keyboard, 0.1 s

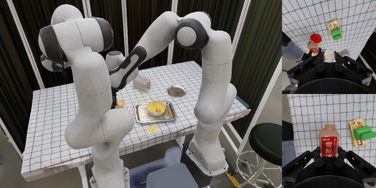R -172 771 899, -12 99 -4, -25 1 97, 57. L -291 651 982, 52 84 11, -12 -5 99, 37. Camera 889, 0 61 79, 100 0 0

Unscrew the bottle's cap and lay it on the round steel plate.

R> a3 f10 s3 l1 x39 L> a8 r2 w5 k1 j4 x36
